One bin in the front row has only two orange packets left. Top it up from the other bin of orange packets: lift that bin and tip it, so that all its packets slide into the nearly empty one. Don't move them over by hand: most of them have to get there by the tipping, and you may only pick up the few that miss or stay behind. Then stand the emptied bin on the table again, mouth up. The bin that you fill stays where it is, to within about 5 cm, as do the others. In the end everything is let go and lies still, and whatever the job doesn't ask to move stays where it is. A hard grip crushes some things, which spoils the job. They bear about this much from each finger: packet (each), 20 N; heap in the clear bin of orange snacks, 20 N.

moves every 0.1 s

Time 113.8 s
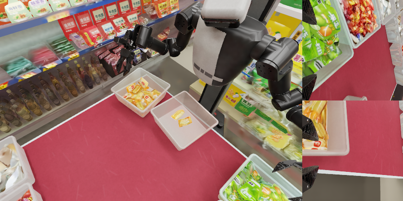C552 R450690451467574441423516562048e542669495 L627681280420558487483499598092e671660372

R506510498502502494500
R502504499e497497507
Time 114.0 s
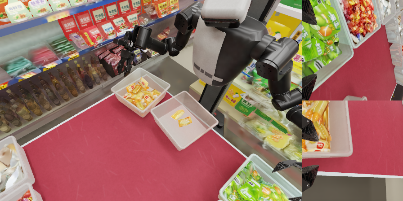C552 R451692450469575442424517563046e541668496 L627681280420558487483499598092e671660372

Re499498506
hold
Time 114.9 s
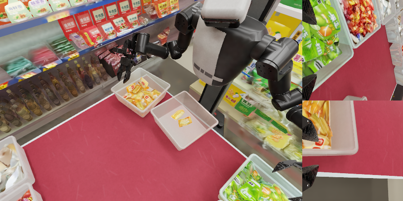C552 R449706446469576443424517563046e545671490 L627681280420558487483499598092e671660372

R498531487e507502494
R498522490e504500502
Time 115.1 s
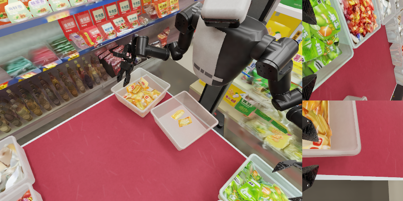C552 R448711444469575442424517563046e546671488 L627681280420558487483499598092e671660372

R499518494
R500510498500500500460
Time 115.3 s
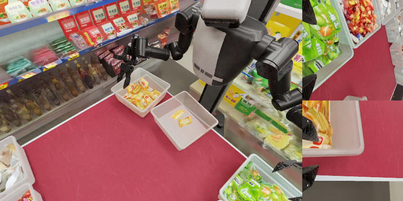C552 R448714443469576442424517563042e547671488 L627681280420558487483499598092e671660372

R501504498499500500460
R500500500499500500463
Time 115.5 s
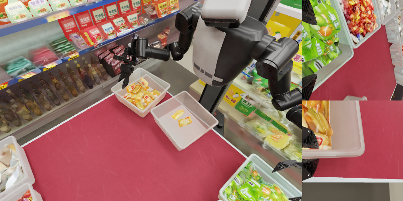C552 R448714442469575442424518563011e547671488 L627681280420558487483499598092e671660372

R499500501500501500482
R499501502
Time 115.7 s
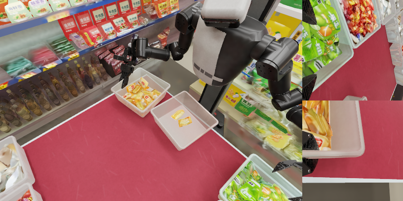C552 R448714442469575441424518563005e547671488 L627681280420558487483499598092e671660372

R499501502
R499500501
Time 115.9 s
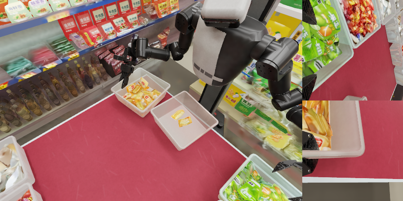C552 R448714442469575442424518563005e547671488 L627681280420558487483499598092e671660372

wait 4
R499492501499501499496
R499485500498501498496
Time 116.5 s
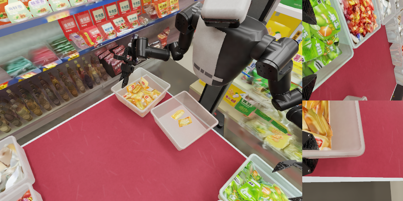C552 R448713443469576442426519564005e546671488 L627681280420558487483499598092e671660372

R498471497497501499496
R499460493495500500496
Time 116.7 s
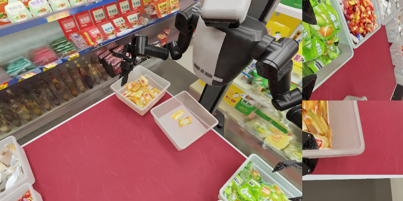C552 R448710444469576443427520566005e545671489 L627681280420558487483499598092e671660372

R499454489496497504496e488494513
R499453489497496507496e490494513
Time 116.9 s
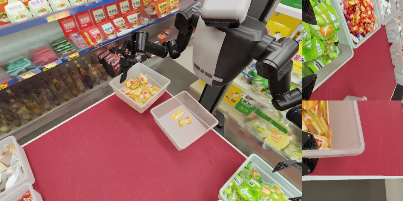C552 R447699443467573440426518564005e542670492 L627681280420558487483499598092e671660372

R501459489498496507496
R503465488498496506496
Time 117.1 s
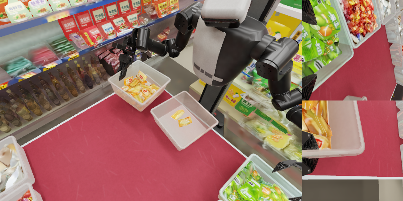C552 R447693442465572440424516563005e541669493 L627681280420558487483499598092e671660372

R503480491498496503496
R503492494498497501496
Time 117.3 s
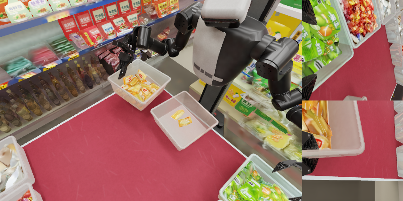C552 R447689440464570439422513561005e540669494 L627681280420558487483499598092e671660372

R503498496
R503498496
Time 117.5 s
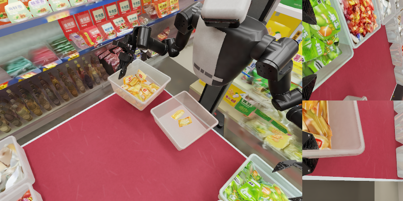C552 R447689440464570439422513561005e540669494 L627681280420558487483499598092e671660372

R503498496
R503498496
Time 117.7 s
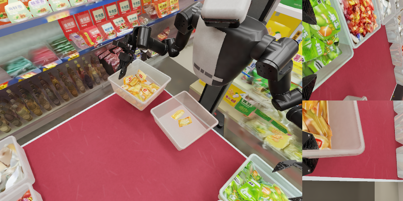C552 R447689440464570438422514561005e540669494 L627681280420558487483499598092e671660372

R502498497
R501498498
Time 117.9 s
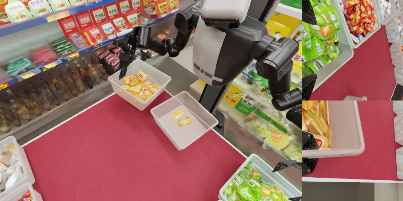C552 R448689440465570438422514561005e540669494 L627681280420558487483499598092e671660372

hold
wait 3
R500488496500499503496
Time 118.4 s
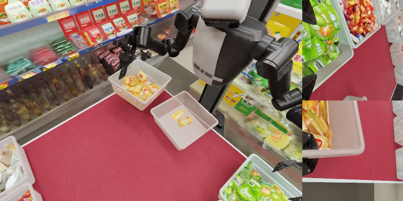C552 R448688439464569437422514560005e540669494 L627681280420558487483499598092e671660372

R501477493499498505496
R502462486499495509496
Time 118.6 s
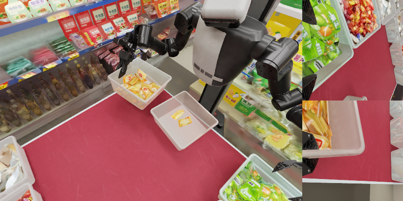C552 R448682437463567436420512559005e539668494 L627681280420558487483499598092e671660372

R504454481499494512496
R507449473498492513496
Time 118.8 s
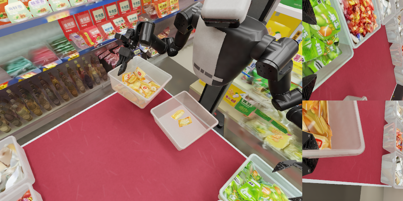C552 R449672433460563433416505555005e538668495 L627681280420558487483499598092e671660372

R510449468496490513496
R512450464496489513496
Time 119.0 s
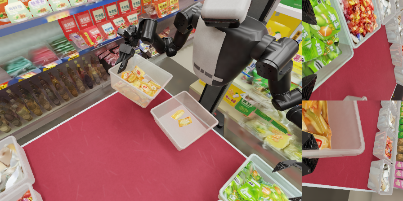C552 R452662426460557428412499548005e535667494 L627681280420558487483499598092e671660372

R514453462496490512496
R517456459495489511496e485501481
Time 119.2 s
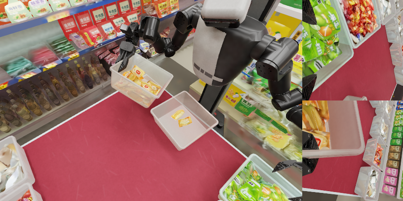C552 R455653419461552424409494542005e532667491 L627681280420558487483499598092e671660372

R518459457495489510496e486502477
R521463454494489510496
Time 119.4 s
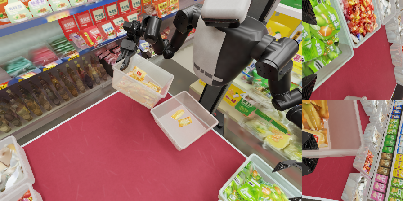C552 R459645410464546419407489535005e530668487 L627681280420558487483499598092e671660372

R523465453494489510496
R526470452495490509496
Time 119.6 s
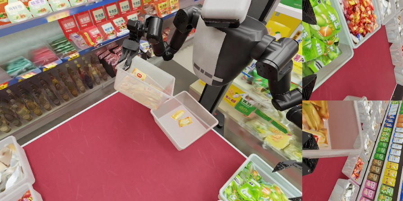C552 R464638401467541415406484529005e528668482 L627681280420558487483499598092e671660372

R527472451495491509496
R531476450495491509496
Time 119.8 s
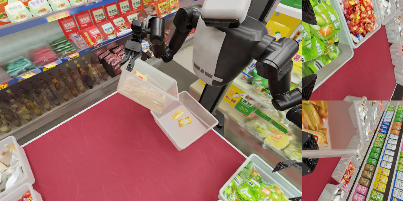C552 R469633391470536411405479523005e527668477 L627681280420558487483499598092e671660372

R532479450495491509496
R534482450496491509496
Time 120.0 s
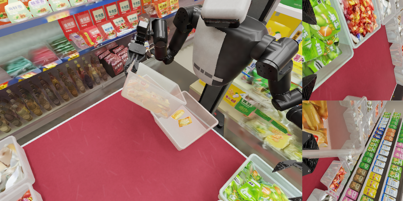C552 R476629381474531409405474518005e527669473 L627681280420558487483499598092e671660372

R534484451496492509496
R535487454496493509496
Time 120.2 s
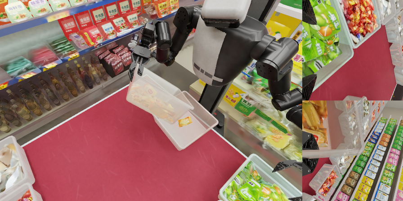C552 R483626372477527406406468514005e528669469 L627681280420558487483499598092e671660372

R535489457497493509496
R534491460497493509496
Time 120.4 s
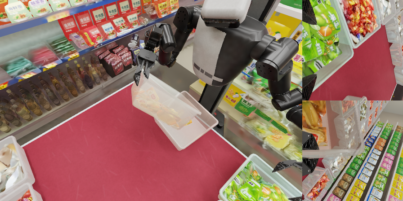C552 R488625366479524405407464511005e530669466 L627681280420558487483499598092e671660372

R532491463496494510496
R531492468495494509496
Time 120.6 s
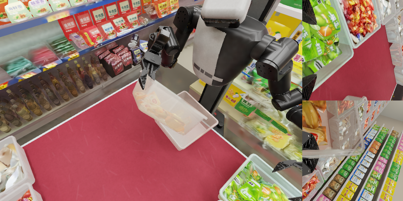C552 R496622357483519403410456508005e532670464 L627681280420558487483499598092e671660372

R532493471495494509496
R531492475494494509496e499501510
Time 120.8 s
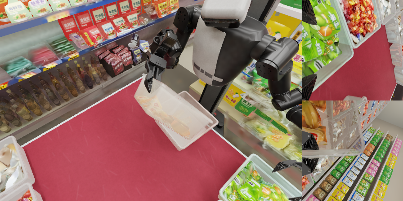C552 R502620351486513402413451506005e534671464 L627681280420558487483499598092e671660372

R531491479493493510496e494499515
R528490486493493511496
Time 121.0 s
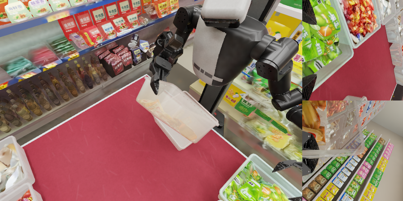C552 R509617347491507401417445504005e533671468 L627681280420558487483499598092e671660372

R526490489492493510496
R524491494492493509496
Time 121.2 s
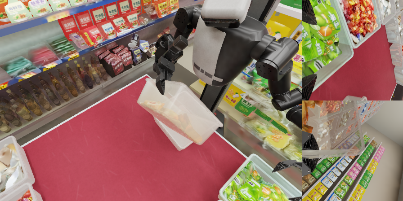C552 R513615346495502400420440503005e534671469 L627681280420558487483499598092e671660372

R523492497491494509496e496498523
R520492501490494508496e493497527
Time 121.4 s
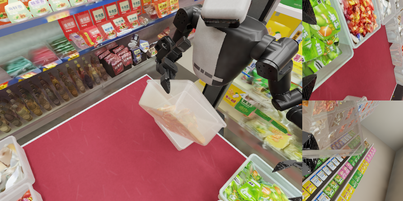C552 R520612345501494400425434503005e533670475 L627681280420558487483499598092e671660372

R520494504490494508496
R516494508490495508496
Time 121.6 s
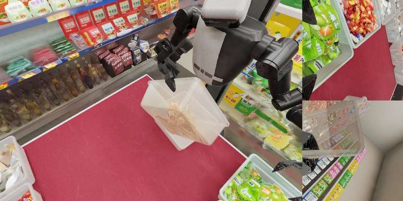C552 R523611346506488401428431504005e533670479 L627681280420558487483499598092e671660372

R515494510489495507496
R514495513489495506496
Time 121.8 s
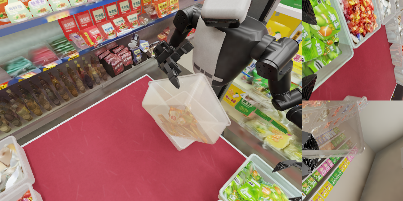C552 R527609348511481403431427507005e533670483 L627681280420558487483499598092e671660372

R513497515489495506496
R511498518488495506496
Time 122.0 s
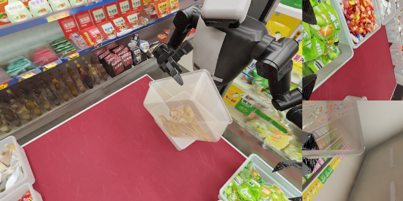C552 R531608352518471406435424511005e533668488 L627681280420558487483499598092e671660372

R510499520488495505496
R508501523488495504496
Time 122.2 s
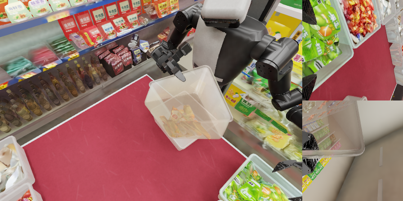C552 R534607357523464410438423515005e533667492 L627681280420558487483499598092e671660372

R508502525487495503496
R506504527487496503496
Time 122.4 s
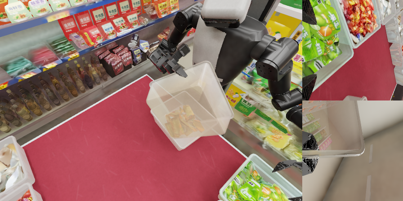C552 R536607361527458413439423518004e533667494 L627681280420558487483499598092e671660372

R506506529487496503496
R504507531487496502496
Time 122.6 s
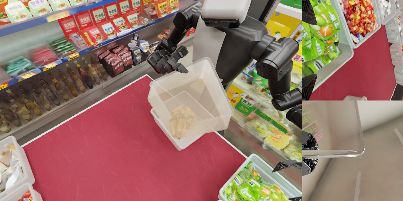C552 R538608369532449421441424525004e533666497 L627681280420558487483499598092e671660372

R503509532487496502496
R502510532487496501496
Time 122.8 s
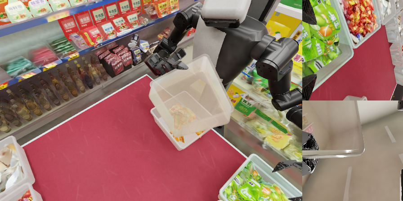C552 R539609376536442427441425531004e534666498 L627681280420558487483499598092e671660372

R501511532488496501496
R499510526491496500496
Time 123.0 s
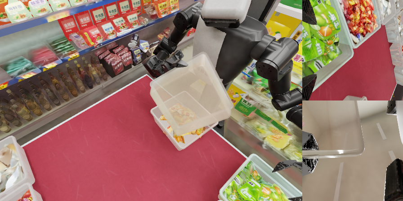C552 R540611382539437433441427535004e534666497 L627681280420558487483499598092e671660372

R498508521492497500496
R498504511495499500496e506504494
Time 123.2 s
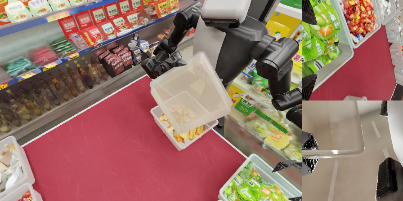C552 R540612386541434437441428536004e534666497 L627681280420558487483499598092e671660372

R497501503
R498499501
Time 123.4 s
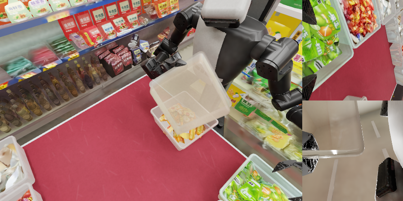C552 R540612386541434438441428537004e535667496 L627681280420558487483499598092e671660372

hold
hold
R498496490504502498496
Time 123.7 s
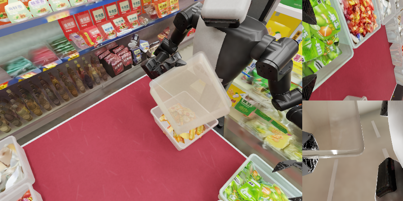C552 R539612385540434436441428537004e535667496 L627681280420558487483499598092e671660372

R497493478509503497496
R498490464514505497496
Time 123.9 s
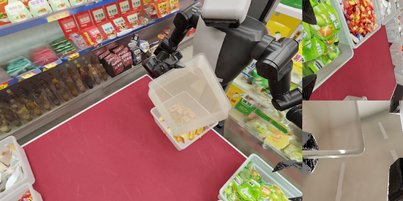C552 R537611378536439429441426533004e535666497 L627681280420558487483499598092e671660372

R497488455517506497496
R493487450521507495496
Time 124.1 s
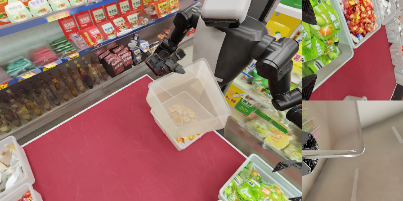C552 R536611370531447421440424527004e535666497 L627681280420558487483499598092e671660372

R490487448523508493496
R486491456522509491496e506511470
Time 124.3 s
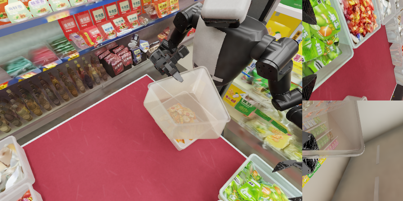C552 R532611358523462410438423516004e534667494 L627681280420558487483499598092e671660372

R482494463521510490496e503511461
R473501473520512488496
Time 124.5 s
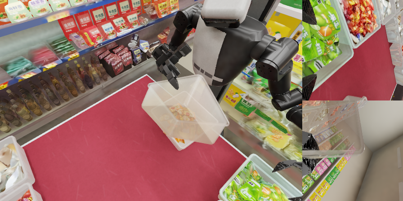C552 R527612350513478403432427508005e536670486 L627681280420558487483499598092e671660372

R471502482518512488496
R464508495517512486496
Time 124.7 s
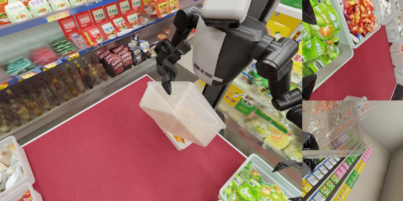C552 R518616346499496400424435503004e534671477 L627681280420558487483499598092e671660372

R459509504516513484496
R453511520513513484496e477493480
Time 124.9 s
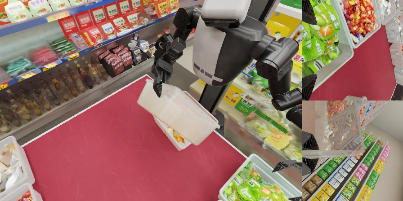C552 R510620346492507401418443503004e532670471 L627681280420558487483499598092e671660372

R453508531510512485496e475491491
R449509542508511487496
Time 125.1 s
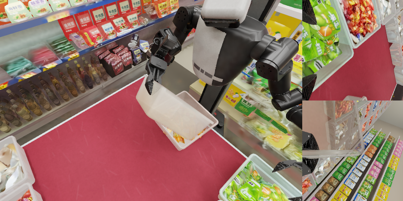C552 R499623354485519403411455505004e527668469 L627681280420558487483499598092e671660372

R451504546505510488496
R452507552504510489496
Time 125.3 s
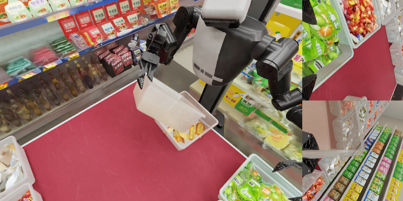C552 R490625364481524405408463509004e525668471 L627681280420558487483499598092e671660372

R454508553504510490496
R456513555504510490496
